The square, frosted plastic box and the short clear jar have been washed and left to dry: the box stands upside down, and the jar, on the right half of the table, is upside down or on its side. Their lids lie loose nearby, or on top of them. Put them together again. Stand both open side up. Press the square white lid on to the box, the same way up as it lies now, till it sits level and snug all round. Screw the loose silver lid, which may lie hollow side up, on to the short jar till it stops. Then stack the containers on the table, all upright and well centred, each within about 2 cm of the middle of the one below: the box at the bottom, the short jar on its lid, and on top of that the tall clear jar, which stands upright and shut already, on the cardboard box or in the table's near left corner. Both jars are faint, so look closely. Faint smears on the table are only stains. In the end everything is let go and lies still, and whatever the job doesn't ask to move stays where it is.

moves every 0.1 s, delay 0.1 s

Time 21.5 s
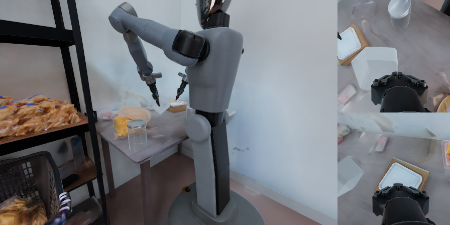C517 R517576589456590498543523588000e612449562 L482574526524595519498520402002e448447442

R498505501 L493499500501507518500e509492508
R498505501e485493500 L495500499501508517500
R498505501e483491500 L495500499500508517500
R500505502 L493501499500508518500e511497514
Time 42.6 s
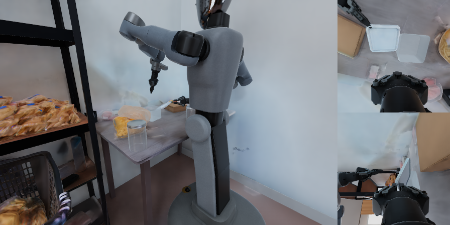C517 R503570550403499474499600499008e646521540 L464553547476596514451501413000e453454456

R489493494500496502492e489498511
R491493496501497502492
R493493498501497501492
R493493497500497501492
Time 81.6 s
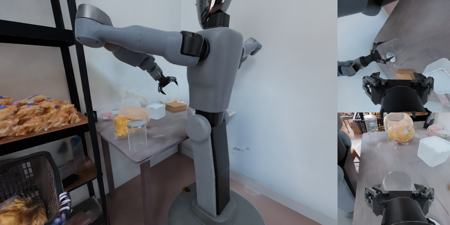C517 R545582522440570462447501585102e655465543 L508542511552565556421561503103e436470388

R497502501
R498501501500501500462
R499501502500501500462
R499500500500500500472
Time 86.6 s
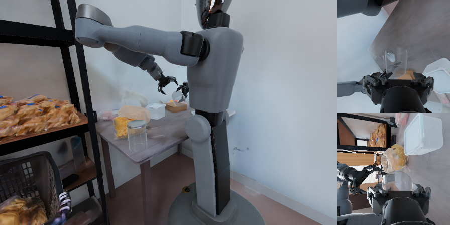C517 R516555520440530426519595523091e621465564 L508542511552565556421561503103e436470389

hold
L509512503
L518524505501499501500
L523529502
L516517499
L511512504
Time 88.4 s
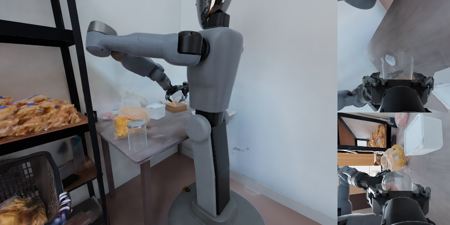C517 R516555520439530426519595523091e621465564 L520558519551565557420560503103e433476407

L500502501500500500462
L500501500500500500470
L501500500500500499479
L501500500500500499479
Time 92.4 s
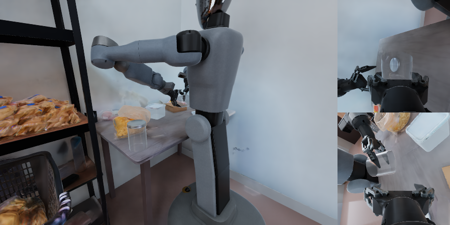C517 R538564543492571431460562568102e600446562 L529564521564555553472581449087e433488412

R506507506510485506500 L504506503491491489490
R507506506509484507500 L504506504491491489490
R508507506509483507500e506498499 L506506503491491488490
R507507506509484506500e507499499 L506505503491491488490e501502508
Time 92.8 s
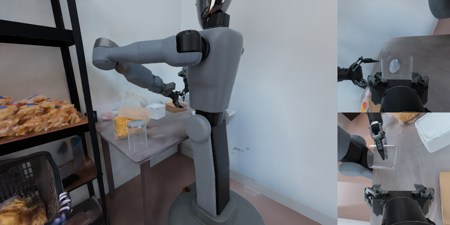C517 R542568548502582443437546563102e599443561 L532566522566551555496575434087e434489415

R505506505508484507500 L506506503491491488490e501499510
R506507506508483507500 L505507503491492489490
R507507506507484507500 L504506504491492488490
R508507505507484506500 L505506503491491488490
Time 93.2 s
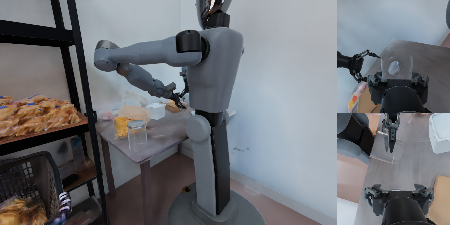C517 R544571551506588453422533553102e601442561 L534568523568547556515566427087e434490417

R508507505507484506500 L505506504491491488490e501500510
R507507504507483507500e514502499 L506506503491491488490e501496513
R507507505507483507500e517504499 L505506503491492489490
R506507504506483507500 L505505502491492488490
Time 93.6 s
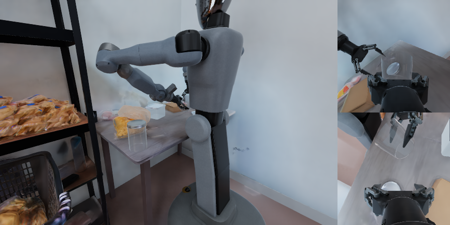C517 R548575555508593465409521535102e604441560 L537570525568543559536551422087e435492420

R506506504506483506500 L506506502491491488490
R508507504506483505500 L506506503491491488490e502499512
R507508504506483505500 L506505503491491488490e502495516
R507508504506483506500e518507499 L505505503491492489490
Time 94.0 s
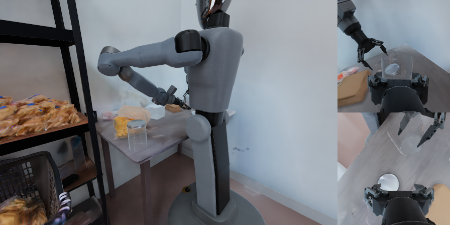C517 R551578558508597477401511512102e609442559 L539572526568539563554532422087e435495422

R508508504505482506500e522509499 L505506503491492488490
R507507503505482505500 L507506502491492488490e503504511
R507507504506483504500 L507505503491491488490e503499515
R507507503505483504500 L505512502493493491490
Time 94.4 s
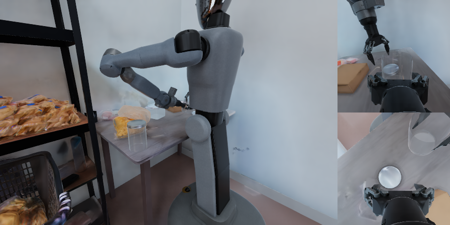C517 R555582563506599490401504483102e616444559 L542574527566535567569508428087e437497426

R507507502504485503500e518509499 L503518501495495493490
R505505501503490502500e515509499 L502519500496497495490e505502517
R502503499502492502500 L500515501e505493523
R501502499501493502500 L498512502
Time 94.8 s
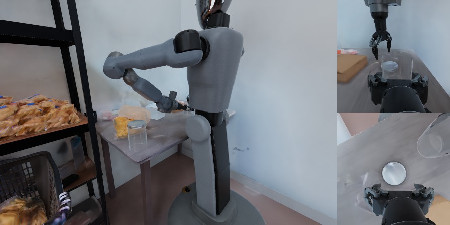C517 R557584564504600496405503468102e620446558 L543580527566534567572499431087e438499431

R502502499501495502500 L497511502
R502502500501496501500 L499509501e504495515
R501502499500496501500 L500507500e505491519
R500501499500497501500 L498506501
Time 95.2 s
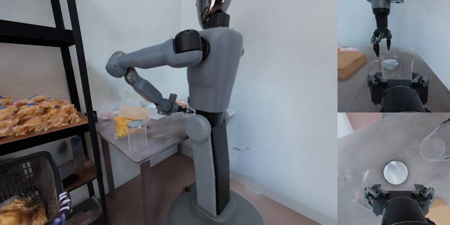C517 R558585565503600499408502461102e622447558 L543584527566534567572499431087e439497436

R501501499501497501500 L497505502
R501501499501497501500 L499505501
R501501498500497501500 L501506500e504496512
R500501499 L501505500e505494514
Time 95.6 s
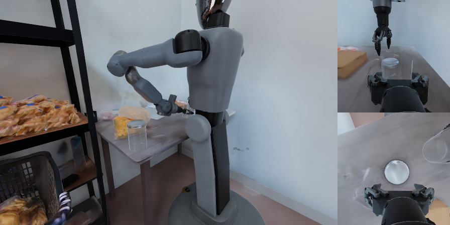C517 R558586566502600500410502457102e623448558 L543585527565534568572499431087e440496439

L499502501
L497500502
L499499501
hold
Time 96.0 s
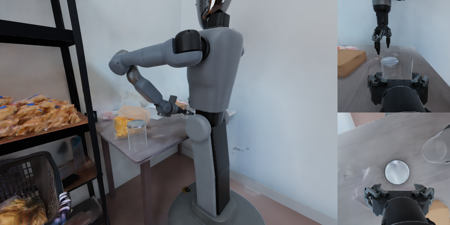C517 R558586565502600500410502456102e623448558 L543586527565534568572500431087e441495442

L499499501
L499500501
hold
L500502500
L500504500
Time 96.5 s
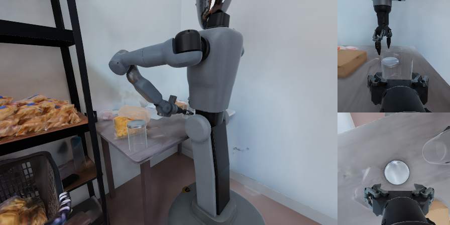C517 R558586565502600500410501456102e624448558 L543586528565534568572500431087e441495442

L500505500
L501506499
L501506499
L501507499
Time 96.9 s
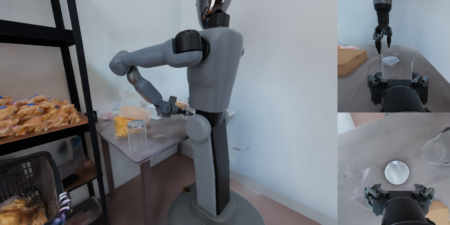C517 R558586565502600500410501456102e624448558 L542588528565534568572500431087e442496442

L501507499
L501507499
L500500500
L500500500500500500490
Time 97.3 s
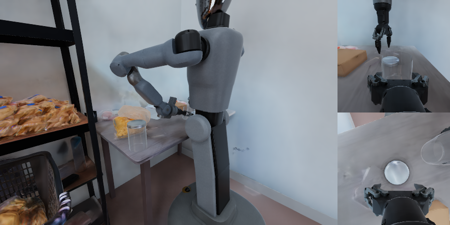C517 R558586565502600500410501456102e624448558 L543589528565533568572500431087e442497443

hold
hold
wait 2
R505508491
R509515483
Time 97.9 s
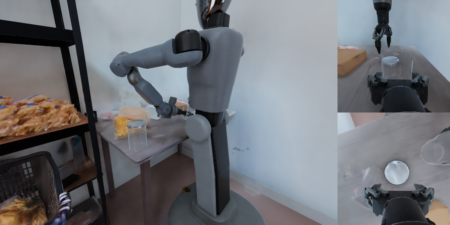C517 R558586565501600501410501456102e624449558 L543589528565533568572500431087e442497443

R512518478
R508512485
R504512492
R502513496
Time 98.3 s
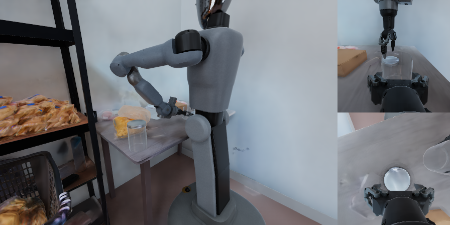C517 R561592559501600500410501456102e625451559 L543589528565533568572500431087e442497443

R503513498
R501510500
R501508500
R501506500e500506502
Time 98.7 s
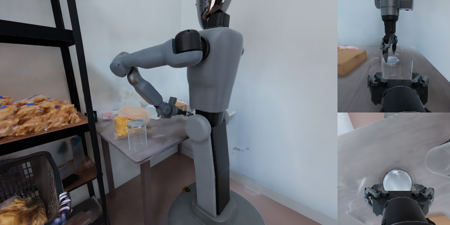C517 R562596558501600500410501456102e623453560 L543589528565533568572500431087e442497443

R501505500e501506502
R501503500
R501503501
R500505502
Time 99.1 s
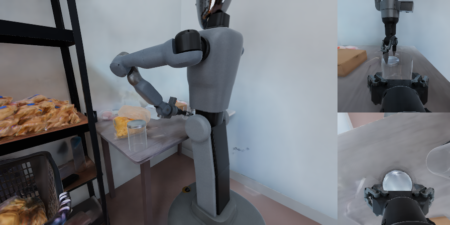C517 R562598558501600500410501456102e622455561 L543589528565533568572500431087e442497443

R501506501
R501503501501500500472
R500501501501500500472
R500500500500500500480
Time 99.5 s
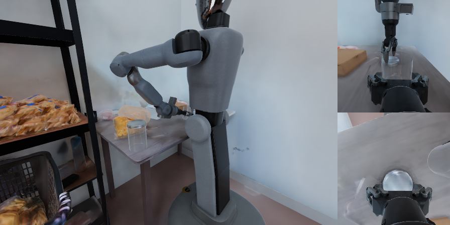C517 R562599558501600500410501456094e622456561 L543589528565533568572500431087e442497443

R501500500500500499482
R501500500500500499482
R500501500500500500482
hold
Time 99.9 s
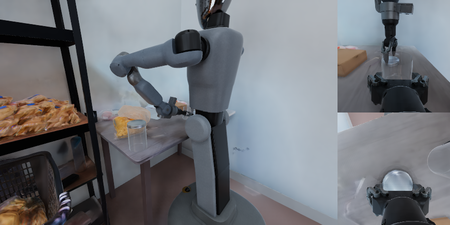C517 R562599558501600500410501456093e622455561 L543589528565533568572500431087e442497443

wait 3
R498485498
R496470495
R495459498500494501490
R498456502501488502490
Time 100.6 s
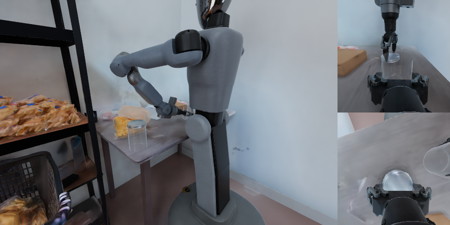C517 R562592557502600500411501455093e626453558 L543589528565533568572500431087e442497443

R502457509502484503490e541499477
R504459511501482502490e538501477
R504457513500482500490
R504454516501481499490
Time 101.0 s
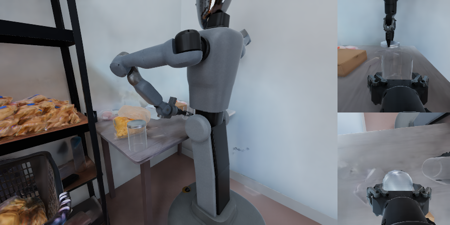C517 R563575560500600500424500435093e637449550 L543589528565533568572500431087e442497443

R492468503501482499490
R483482489501484498490e458455495
R485495483499489499490e468475499
R484500484500491499490
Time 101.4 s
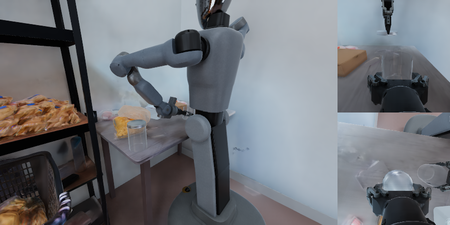C517 R559564559500600501442501419093e628432546 L543589528565533568572500431087e442497443

R479503479501490499490
R474504473500488499490e456483504
R484503481500491499490e461480498
R484503483500491499490
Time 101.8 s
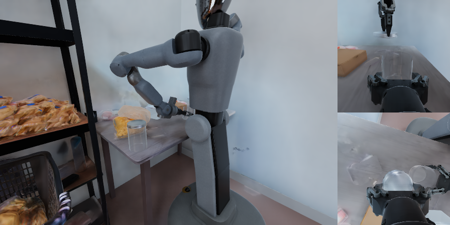C517 R549565551501600501455502411093e613426547 L543589528565533568572500431087e442497443

R479504478500490500490
R473505474500488500490e454488497
R484503482499492499490e460485492
R484503483500492499490
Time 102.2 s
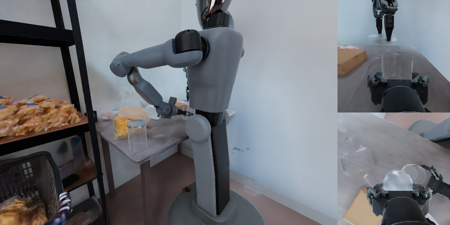C517 R541566542501600501467501406093e599422547 L543589528565533568572500431087e442497443

R478504480500490500490
R475504476500489500490
R483503483500492500490e467492490
R485502487500493500490e469490487
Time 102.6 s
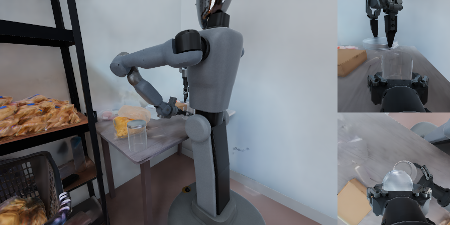C517 R533567535500600501478501402093e588420545 L543589528565533568572500431087e442497443

R487502490501494499490
R486501490501495500490
R489501490500495500490
R491501492500496500490e483496491
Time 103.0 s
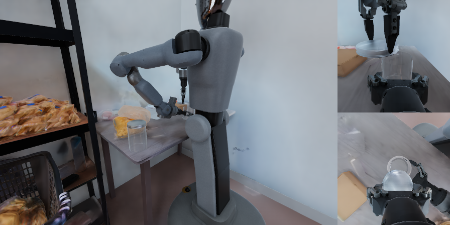C517 R528568530501600501486501401093e578418541 L543589528565533568572500431087e442497443

R493501494e483495489
R495501497501498500490
R495500498
R495500497500498500490
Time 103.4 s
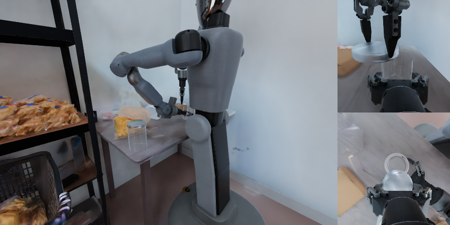C517 R526568528500600501490501401093e574417539 L543589528565533568572500431087e442497443

R496501497
R496501497500498500490
R497500496
R498500498
